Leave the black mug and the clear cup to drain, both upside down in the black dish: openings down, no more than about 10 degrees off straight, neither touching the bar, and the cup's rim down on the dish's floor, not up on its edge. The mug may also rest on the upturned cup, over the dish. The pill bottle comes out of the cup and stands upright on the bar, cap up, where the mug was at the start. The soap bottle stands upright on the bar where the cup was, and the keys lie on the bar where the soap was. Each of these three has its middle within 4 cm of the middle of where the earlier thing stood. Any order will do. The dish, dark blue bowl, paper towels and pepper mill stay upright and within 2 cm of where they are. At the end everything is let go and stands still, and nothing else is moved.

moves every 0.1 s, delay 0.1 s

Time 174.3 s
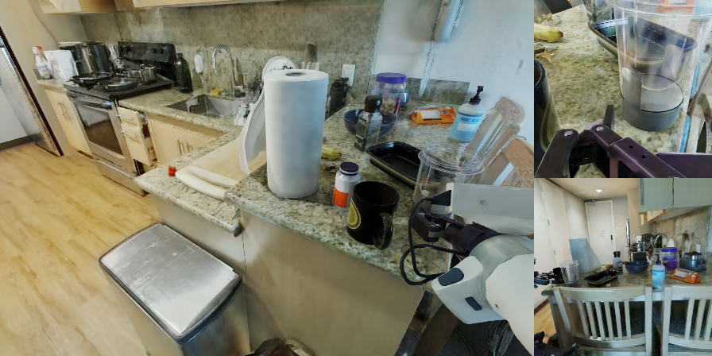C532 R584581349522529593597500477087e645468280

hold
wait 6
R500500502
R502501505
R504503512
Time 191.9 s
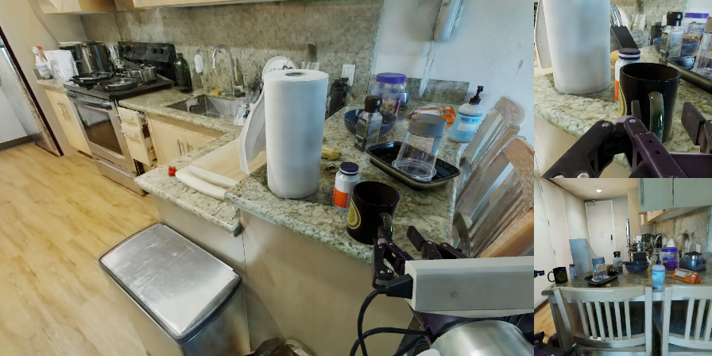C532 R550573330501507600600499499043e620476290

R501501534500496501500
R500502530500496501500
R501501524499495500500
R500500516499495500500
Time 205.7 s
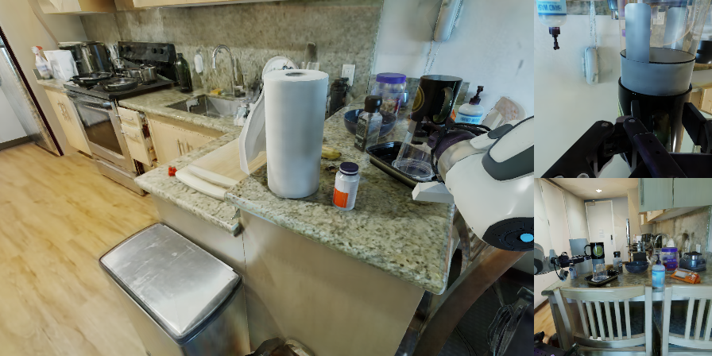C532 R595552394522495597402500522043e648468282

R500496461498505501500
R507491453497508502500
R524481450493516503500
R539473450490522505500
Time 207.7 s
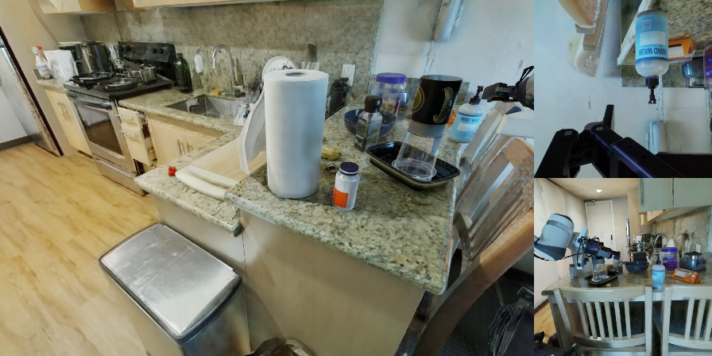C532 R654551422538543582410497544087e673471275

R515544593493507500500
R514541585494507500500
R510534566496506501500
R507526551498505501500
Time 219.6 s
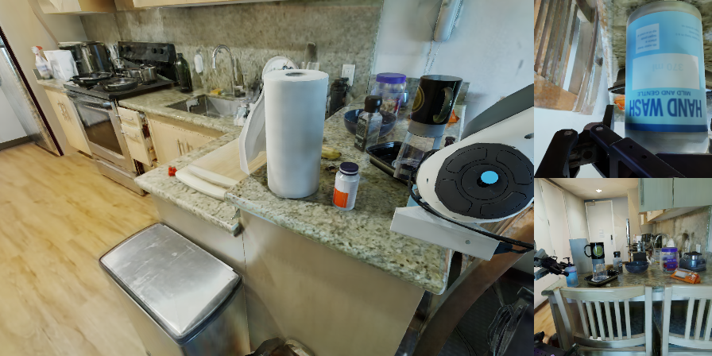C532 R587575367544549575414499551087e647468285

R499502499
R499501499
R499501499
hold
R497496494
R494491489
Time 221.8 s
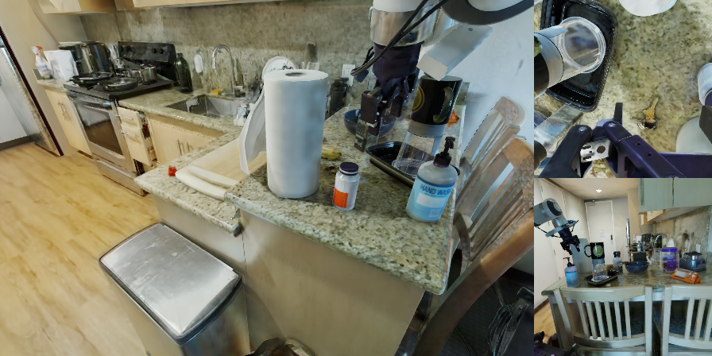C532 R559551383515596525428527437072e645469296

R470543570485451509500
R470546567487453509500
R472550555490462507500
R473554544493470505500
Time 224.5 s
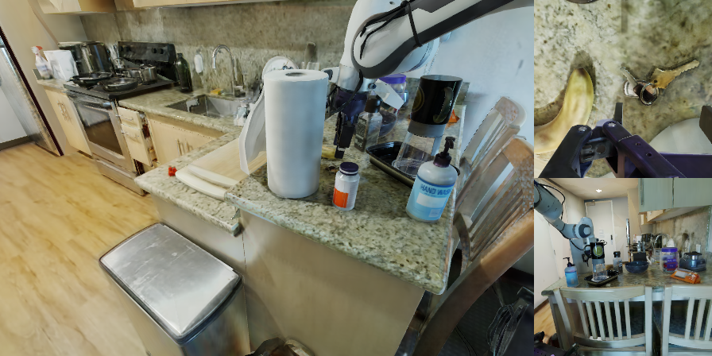C532 R546580411491599505483503401072e626481320

R498522506500504500500
R496529508500505500500
R495532511501506501500
R494529512502506501500
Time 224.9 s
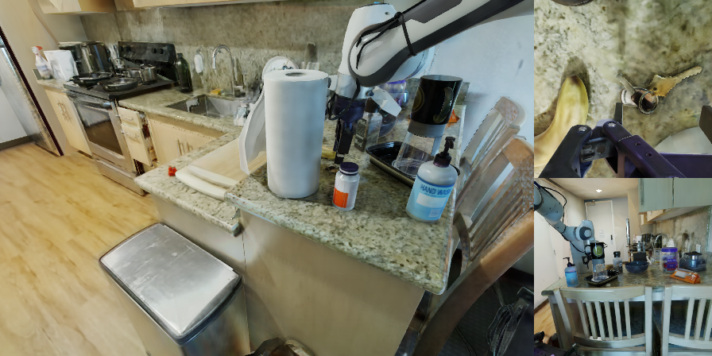C532 R546587411492600503482501402072e624483321

R494526511502505501500
R495519510502504502500
R495514508502504502500
R496509507503504502500
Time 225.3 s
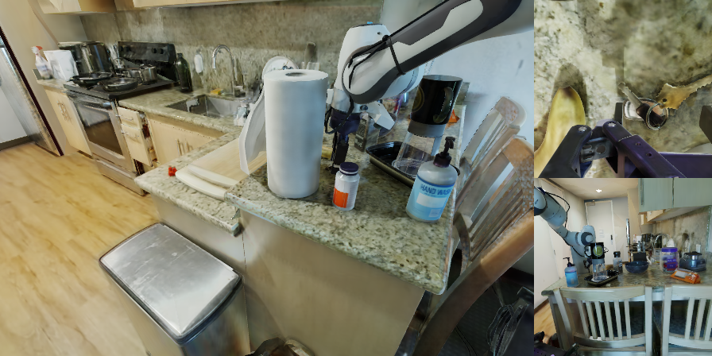C532 R545594412492600502480501402072e622485324

R497506507503503502500
R497503506503503501500
R497502505502503501500
R498501505502503501500
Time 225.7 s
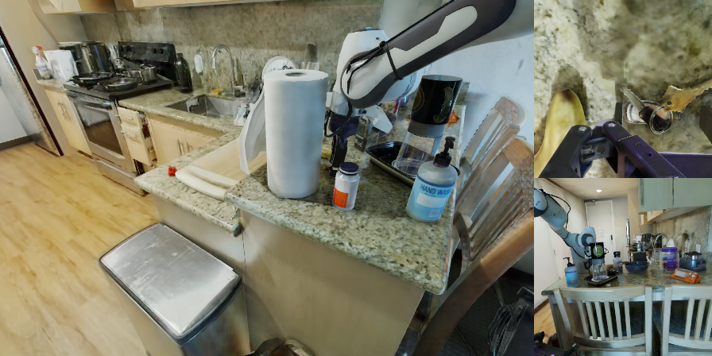C532 R545595413492600503480501402072e621486325

R498501505502503501500
R498501505502503501500
R498501504502503501500
R499501503502502501460
R500500502501501500460
R501500500501500500460
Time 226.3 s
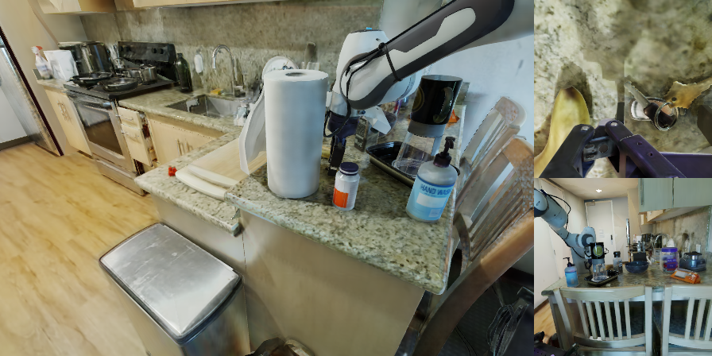C532 R544595414491599505478502403059e621486325

R501500499500500500460
R502500498500500499460
R503502497500500499460
R504503496499500499462
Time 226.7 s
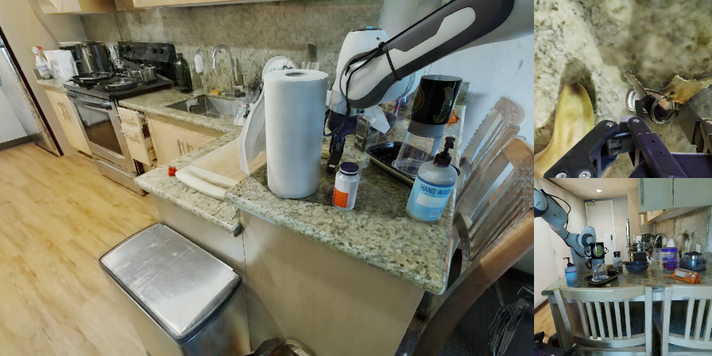C532 R543594415490599505477503403037e621486325

R504503496499499499462
R504498496499499499462
R504493496
R506480495
R507468494
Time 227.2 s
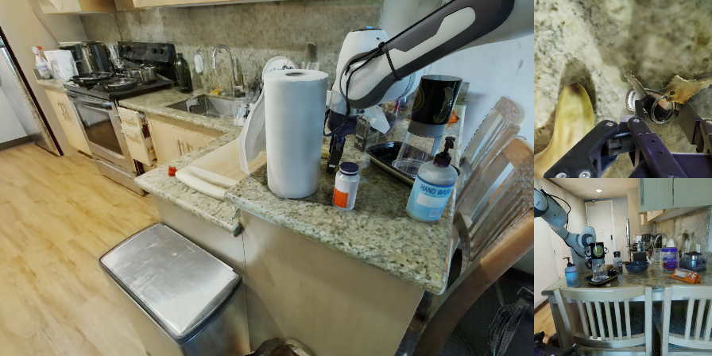C532 R543594415490599505477503403037e621485324

R508456494
R508446495
R507450497
R506458498
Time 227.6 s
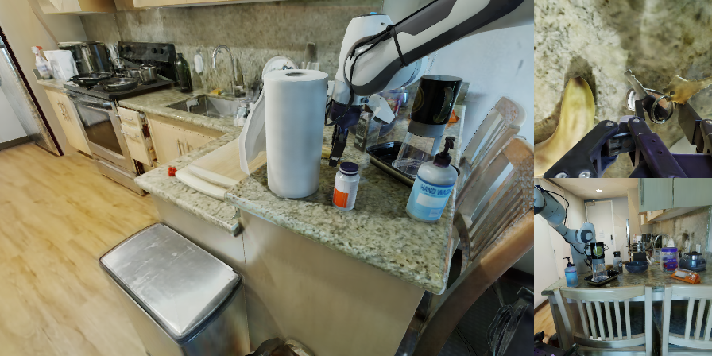C532 R545585413490599505478502403037e623483322

R505472499
R504483499
R503489500
R503491500
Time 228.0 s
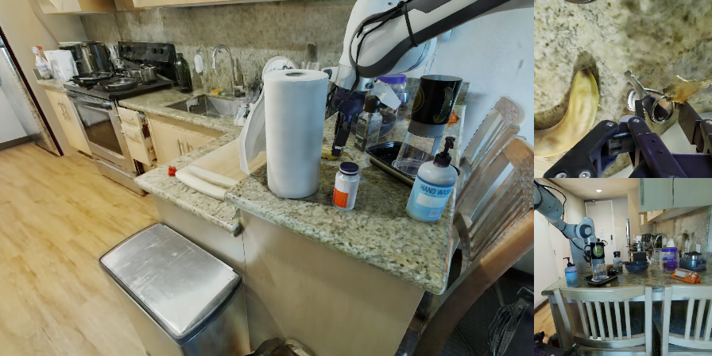C532 R545580413490599505478502403037e625481320

R503491501
R502491501
R502491501
R501492501
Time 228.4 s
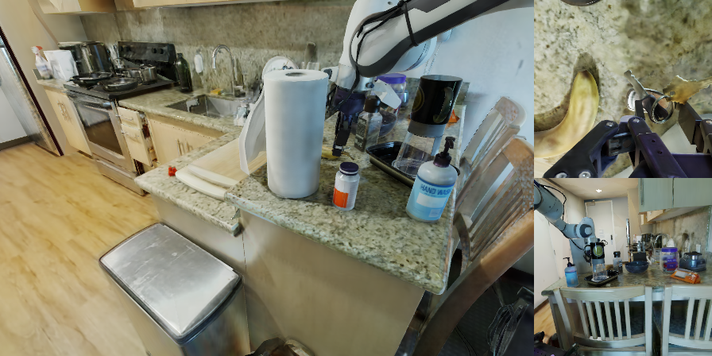C532 R546579413491599504478502403037e625481320

R501494500
R500497500
hold
hold
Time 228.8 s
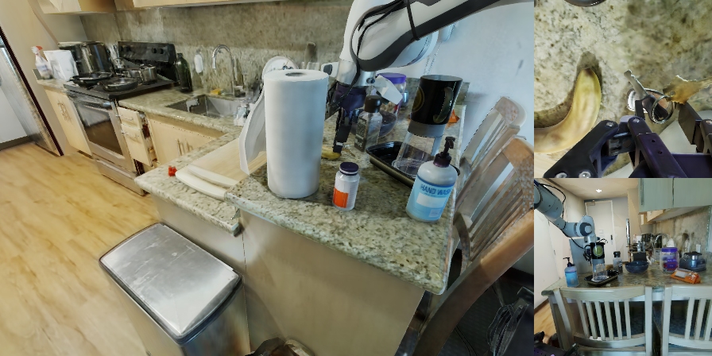C532 R546577413491599504478502403037e626481320

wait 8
R503496504500503500490
R506490507500505500490
R515475517501510500490
R522460526501514500490
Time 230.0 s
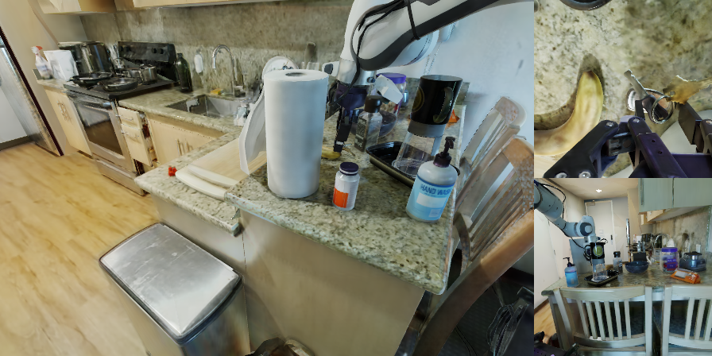C532 R547576415491600505474502404037e626481320

R530443535500519500490
R535431541500523500490
R537426544500525501490
R537426545500525501490
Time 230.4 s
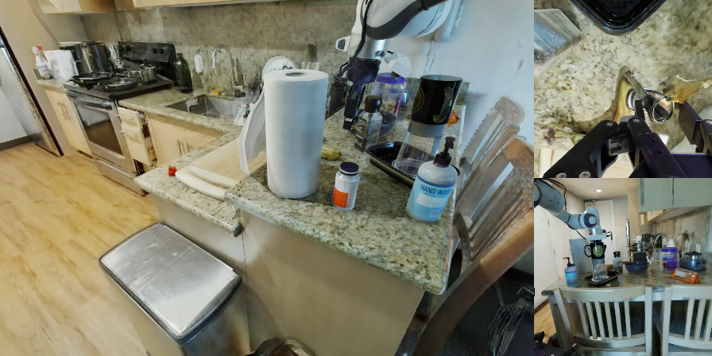C532 R558559426493600507453503412037e629480321

R538432544500523501490
R539439544500522500490
R546457541500516500490
R552472539500511500490
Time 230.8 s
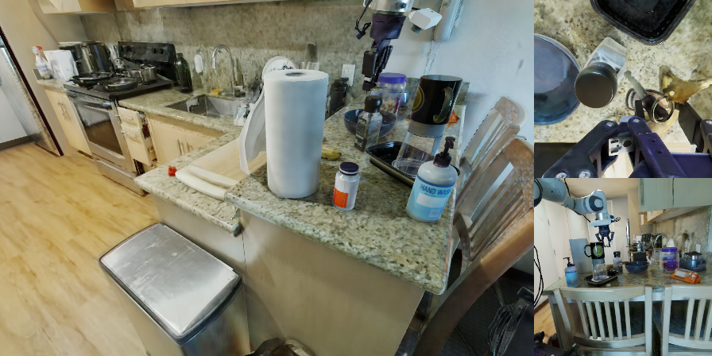C532 R573538437495599509434504425037e632481324

R563491533499504501490
R571501528499498501490
R576507524499493502490
R579509519499491502490
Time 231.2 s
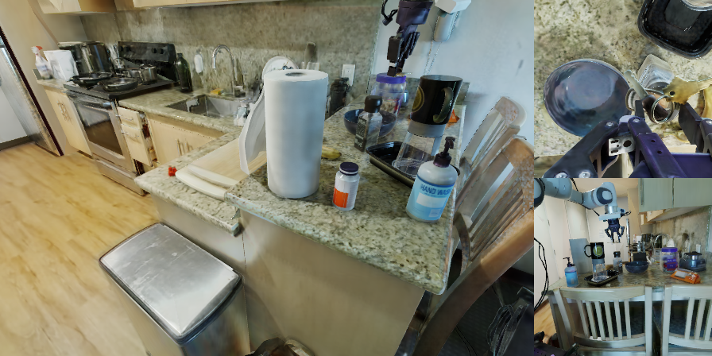C532 R595536447498600510431506428037e636481328

R577513515499492503490
R575514514500493504490
R569523515501498505490
R564532518502503505490
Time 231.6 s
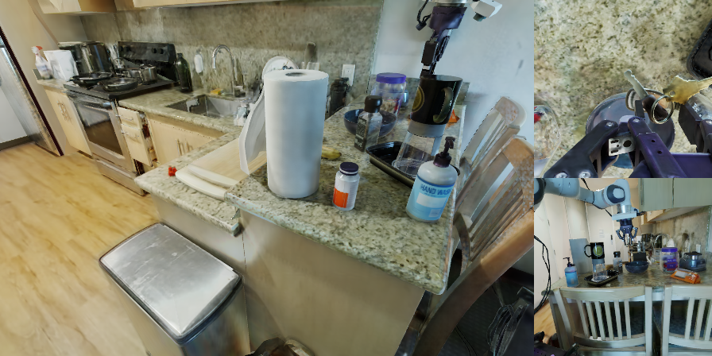C532 R621541453499600507432505426037e642481330

R557545521502510505490
R552555524502515505490
R550563529502518504490
R549567532503521504490
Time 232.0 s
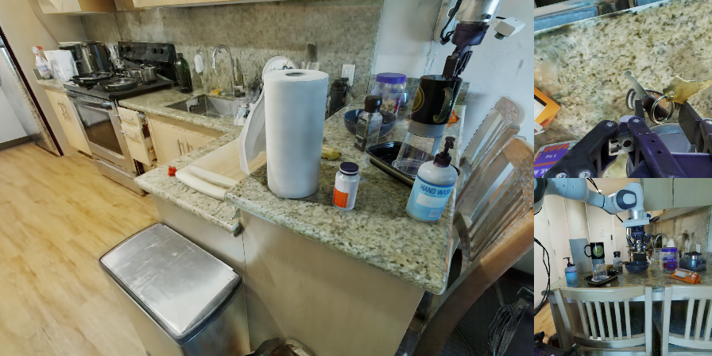C532 R641554458499600507423504436037e646483333

R547568532503522503490
R546567532503523503490
R537563527503519503490
R528561524503515503490
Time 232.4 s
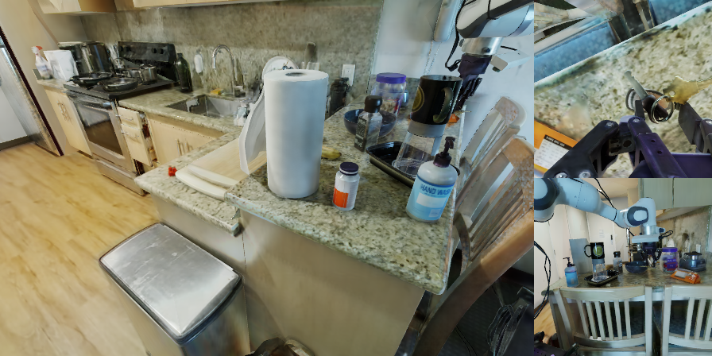C532 R657575465500600507411504455037e647489341

R515552519504510503490
R505545514504506502490
R499532510504503502490
R496523508503502503490
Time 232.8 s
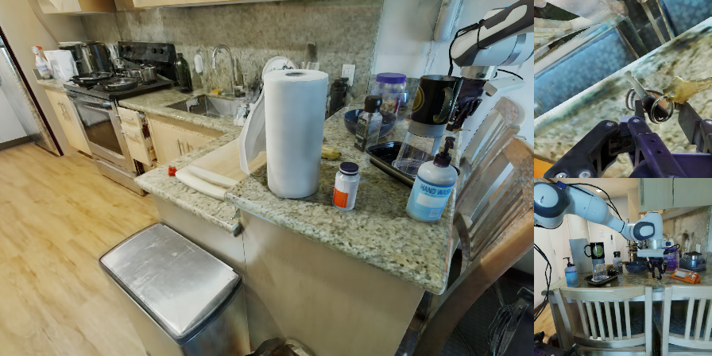C532 R662590468501600507408504462037e647494347

R495514506503501503490
R494508506503501503490
R495505506504501503490
R495503506504501503490
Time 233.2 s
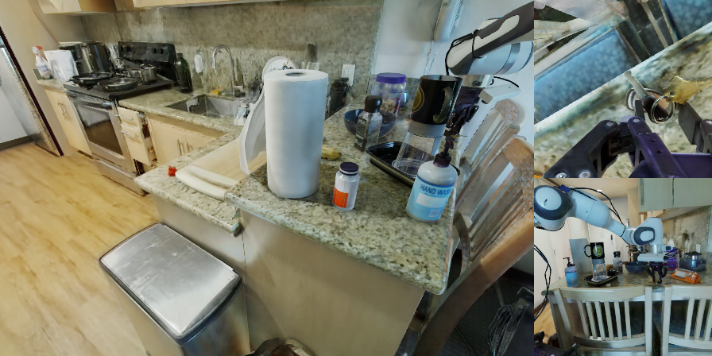C532 R662593468501600507408504462037e647496348

R495503506504501503490
R495502505503501503490
R495502505503501503490
R496502504502500502490
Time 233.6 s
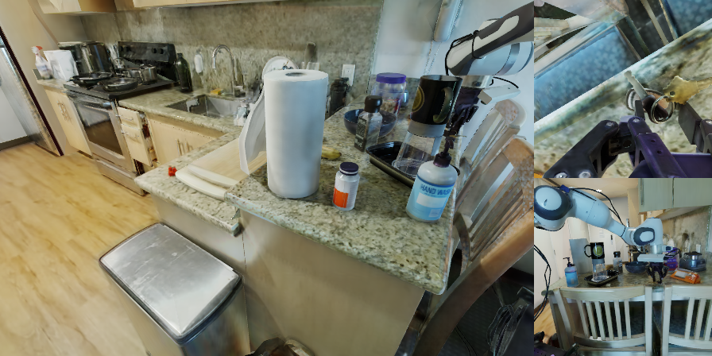C532 R661593469500600509407504463037e647496348

R498502502502500502531
R499501501501500501531
R501500500500499501531
R501499499500499500524
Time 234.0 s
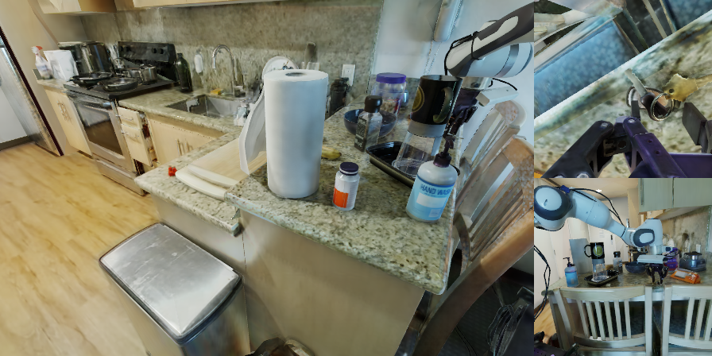C532 R660594470499599510407503463053e647496348

R501499499500499500515
R500499499500499500506
hold
hold
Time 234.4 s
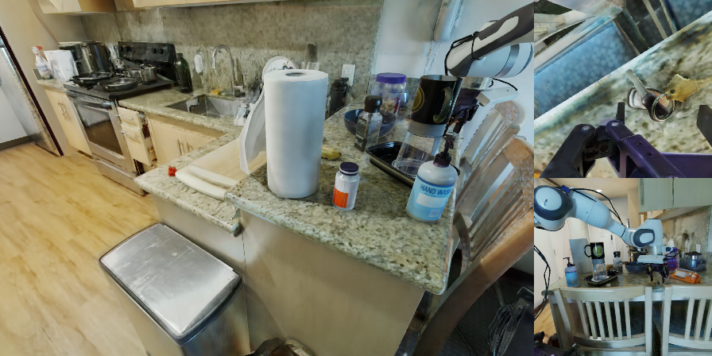C532 R660594470499599510407503463068e647496348

hold
hold
hold
hold
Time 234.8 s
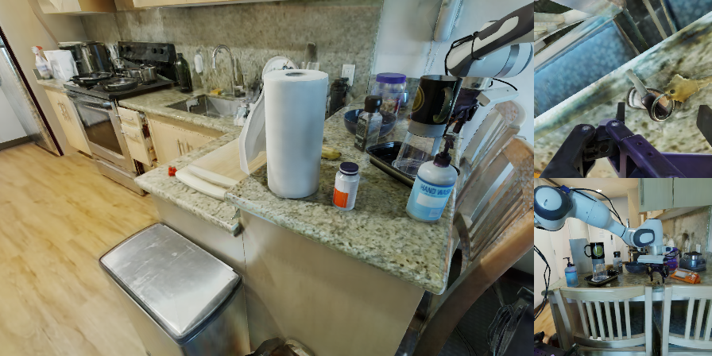C532 R661594470499599510407503463068e647495348

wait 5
R500493499
R500487499
R501469499
R501454497
R501442495
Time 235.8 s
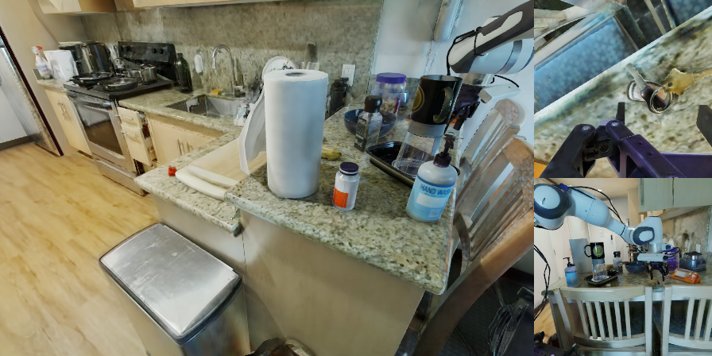C532 R660588470498599512407502463068e648493346

R503435494
R505445495497500498500
R506459496497501498500
R506479498497502497500
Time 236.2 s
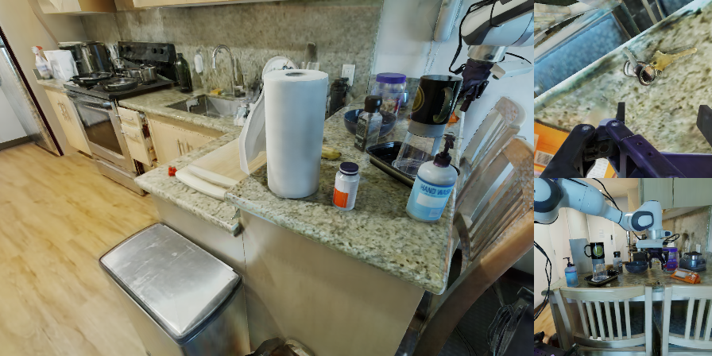C532 R659570469496599513408501461068e649489342

R506494500497502496500
R505501501497502496500
R505503501497502496500
R505503501497502496500
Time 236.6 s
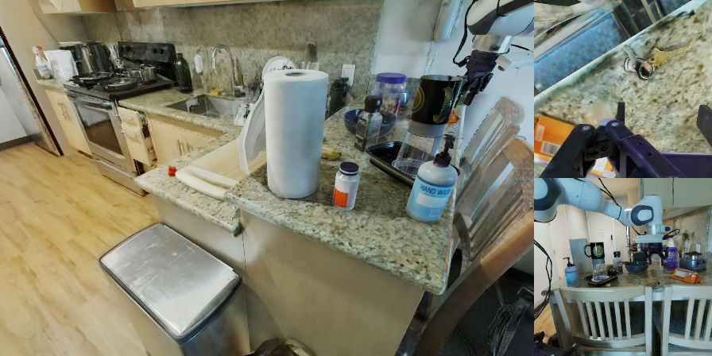C532 R660568468496599513408501461068e649488341

R505503501497502497500
R504502503497502497500
R503501504498502498500
R502501505
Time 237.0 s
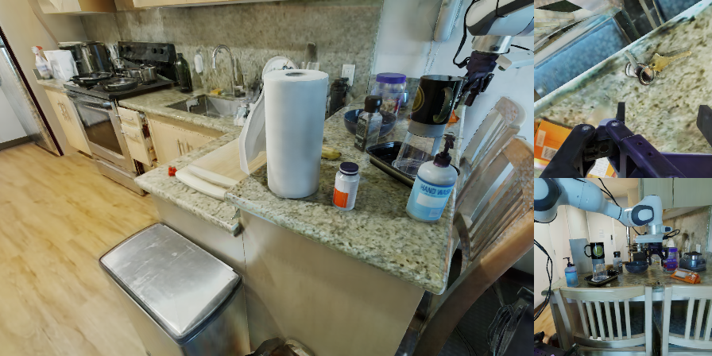C532 R661569468498599510408502462068e649489342

R500500504
R500500502
hold
hold
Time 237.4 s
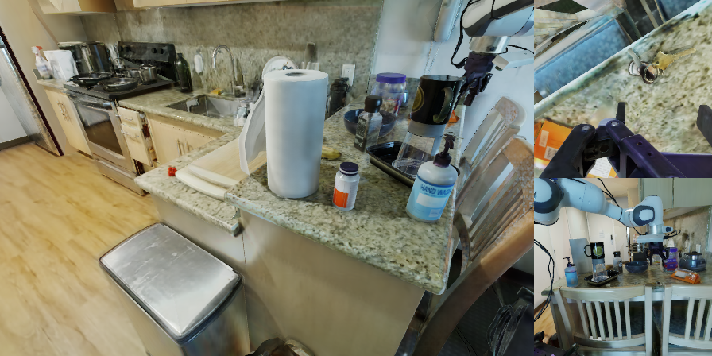C532 R661569469499600510407503462068e649490343

R500499498
R500499498
R499499498
R499499498
R499499498
R499499498
R499499498
R499499498
R499499498
R499499498
R499499498
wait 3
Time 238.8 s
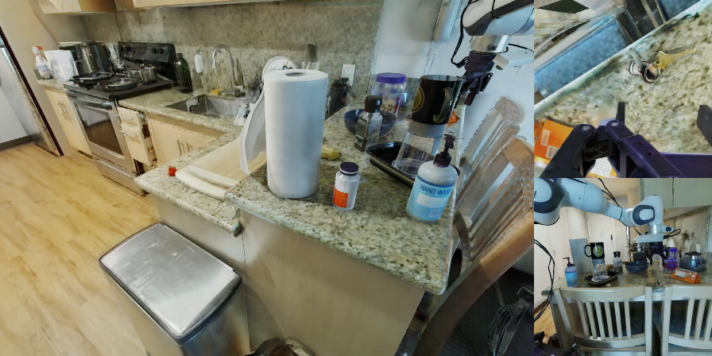C532 R661568469499599510407503462068e649490343

R499501499
R499502499
hold
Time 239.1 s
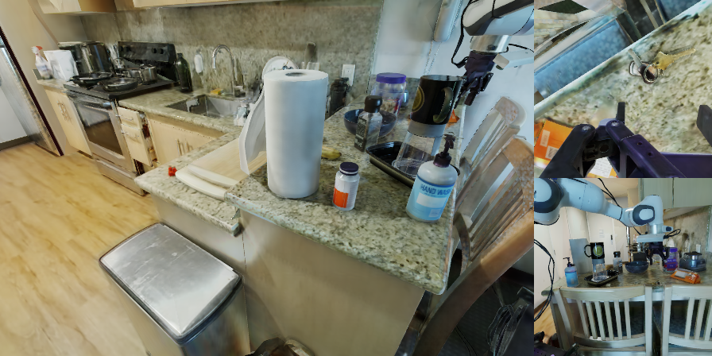C532 R661568469499600510407503462068e649490343

done
